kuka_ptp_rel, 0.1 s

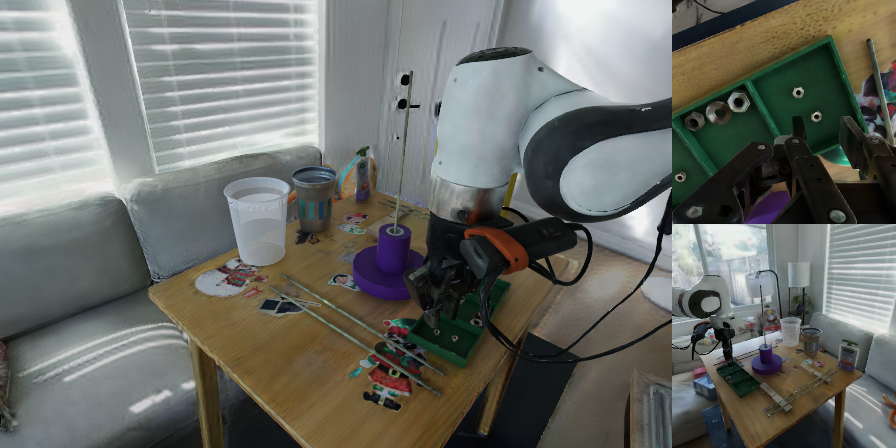R joints 21 -16 -10 -138 -4 123 48, 448 81 43, 1 -1 -100, 57 82 0, 32. Camera 380 534 424, 41 -77 -48, -88 -48 2

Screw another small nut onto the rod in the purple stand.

PTP_REL {A1 0.01, A2 0.29, A3 -0.11, A4 -0.21, A5 0.19, A6 0.38, A7 -0.09}
GRIP(16.9)
